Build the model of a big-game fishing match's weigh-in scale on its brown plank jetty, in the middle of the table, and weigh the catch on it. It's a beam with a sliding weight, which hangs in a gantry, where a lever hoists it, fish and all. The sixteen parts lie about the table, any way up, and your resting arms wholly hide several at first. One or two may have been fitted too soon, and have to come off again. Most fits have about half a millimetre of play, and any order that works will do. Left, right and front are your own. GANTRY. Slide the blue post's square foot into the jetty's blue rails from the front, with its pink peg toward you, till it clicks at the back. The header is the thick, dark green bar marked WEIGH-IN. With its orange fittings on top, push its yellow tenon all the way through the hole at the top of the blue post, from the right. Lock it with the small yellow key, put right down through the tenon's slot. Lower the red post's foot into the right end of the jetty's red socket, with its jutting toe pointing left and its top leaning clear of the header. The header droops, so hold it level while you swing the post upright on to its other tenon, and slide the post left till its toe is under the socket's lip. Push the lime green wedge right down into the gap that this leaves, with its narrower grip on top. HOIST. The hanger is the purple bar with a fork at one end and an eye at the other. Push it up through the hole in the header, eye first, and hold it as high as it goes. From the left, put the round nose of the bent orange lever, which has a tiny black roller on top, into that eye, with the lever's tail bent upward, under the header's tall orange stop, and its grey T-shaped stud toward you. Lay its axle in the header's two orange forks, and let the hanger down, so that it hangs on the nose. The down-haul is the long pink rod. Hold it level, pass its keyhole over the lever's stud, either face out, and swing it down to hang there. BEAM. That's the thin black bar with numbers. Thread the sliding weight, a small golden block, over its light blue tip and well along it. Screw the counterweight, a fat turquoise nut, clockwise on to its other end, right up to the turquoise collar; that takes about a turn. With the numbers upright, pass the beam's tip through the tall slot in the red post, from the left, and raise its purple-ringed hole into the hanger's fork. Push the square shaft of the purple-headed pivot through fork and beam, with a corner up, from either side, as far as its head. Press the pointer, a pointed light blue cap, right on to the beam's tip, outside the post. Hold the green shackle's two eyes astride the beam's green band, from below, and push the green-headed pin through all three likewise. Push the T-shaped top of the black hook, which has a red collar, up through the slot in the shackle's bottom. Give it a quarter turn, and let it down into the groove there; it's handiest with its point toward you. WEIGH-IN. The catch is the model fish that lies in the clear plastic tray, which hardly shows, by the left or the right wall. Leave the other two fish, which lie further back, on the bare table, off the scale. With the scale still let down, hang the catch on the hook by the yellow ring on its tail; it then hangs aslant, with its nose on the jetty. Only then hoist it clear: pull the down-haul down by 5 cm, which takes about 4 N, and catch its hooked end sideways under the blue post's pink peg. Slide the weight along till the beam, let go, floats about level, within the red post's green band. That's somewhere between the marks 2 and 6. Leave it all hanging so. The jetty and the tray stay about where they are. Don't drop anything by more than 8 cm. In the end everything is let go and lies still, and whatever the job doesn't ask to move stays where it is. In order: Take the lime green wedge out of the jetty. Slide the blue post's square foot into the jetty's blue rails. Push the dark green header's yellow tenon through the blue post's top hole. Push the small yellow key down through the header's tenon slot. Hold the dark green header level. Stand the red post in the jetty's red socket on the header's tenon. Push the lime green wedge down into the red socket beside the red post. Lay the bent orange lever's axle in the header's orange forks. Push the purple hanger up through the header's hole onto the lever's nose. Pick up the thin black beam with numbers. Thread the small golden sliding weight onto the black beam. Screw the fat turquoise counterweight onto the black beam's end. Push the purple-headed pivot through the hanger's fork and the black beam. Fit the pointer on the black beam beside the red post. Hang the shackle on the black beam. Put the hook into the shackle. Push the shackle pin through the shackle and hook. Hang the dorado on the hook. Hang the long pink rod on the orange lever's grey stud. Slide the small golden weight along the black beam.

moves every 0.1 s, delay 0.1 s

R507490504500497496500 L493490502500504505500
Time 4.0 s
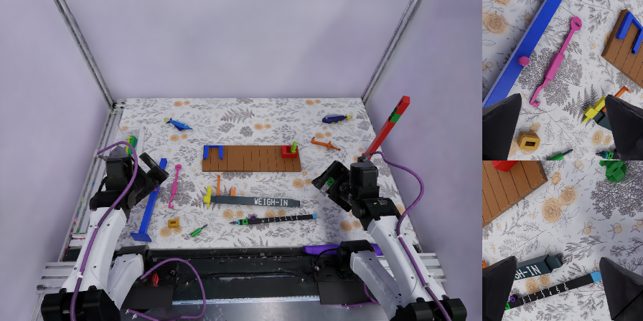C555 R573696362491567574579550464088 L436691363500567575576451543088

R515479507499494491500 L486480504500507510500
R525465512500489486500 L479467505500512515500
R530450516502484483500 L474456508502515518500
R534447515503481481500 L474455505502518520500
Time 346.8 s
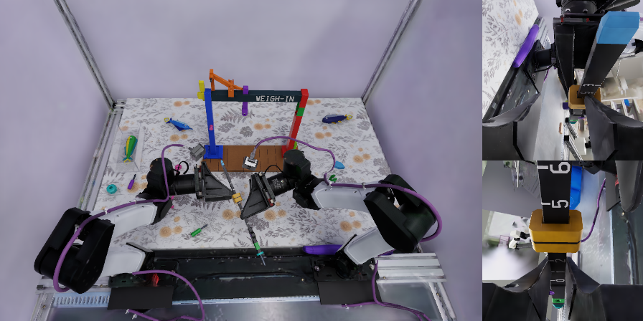C555 R502673327409506459493596528016 L496674344599505516509404472046

R492493517495514497490 L470498500
R492493517495514496490 L470498500
R493490519494516496490 L465503499502505505508
R493489522494517496490 L464511497502511510508
R493488523494517496490 L462512499502512512506
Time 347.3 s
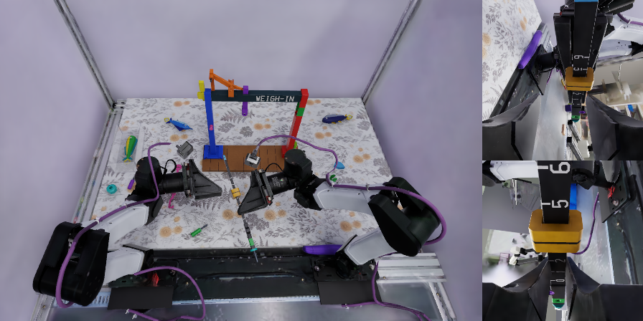C555 R500672331404508472501597525016 L485674347598507520513405470053

R493486528493519496490 L460511500505514514500
R494483532492522496490 L457517494504518516500
R495483528494518498490 L462519491501516514500
R496481530494520499490 L453517492503517516500
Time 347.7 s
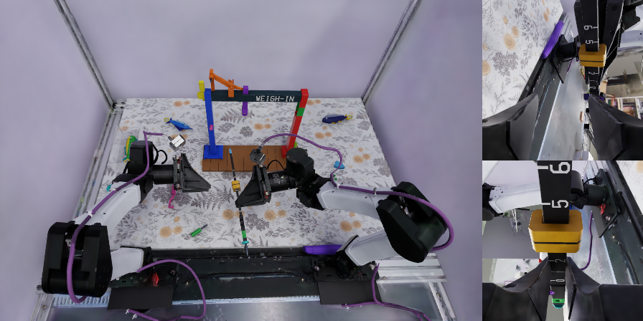C555 R499671338401513489511598517016 L478677351597520515524410465054

R497480532494521499490 L446513493506520518500
R498481528495518500490 L451506491506518515500
R500478530496519500490 L446507492507520518500
R502476532495521501490 L442508492507522520500
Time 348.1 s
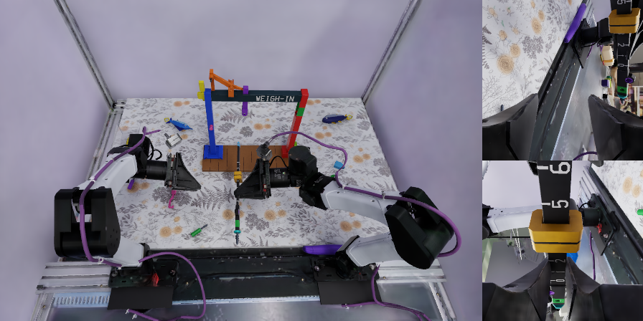C555 R499670345402517505517598509016 L468682355594533510534416458054

R501478527496518501490 L452504488505520516500
R504476529496520502490 L455504487504519516500
R506476532496522502490 L460505486503518515500
R505477527497518502490 L469502490502514512500
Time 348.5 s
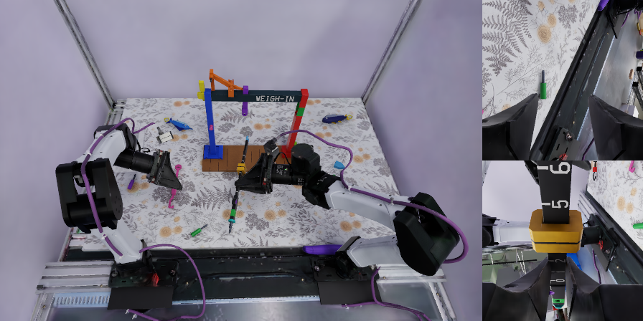C555 R500668351404521520521598500016 L454685355586551499542428445054

R508474530497520503490 L466505497502512513500
R510473531497522503490 L463507498501511514500
R509475527498519504490 L469504499500509511500
R513473528498521504490 L465506501501509512500
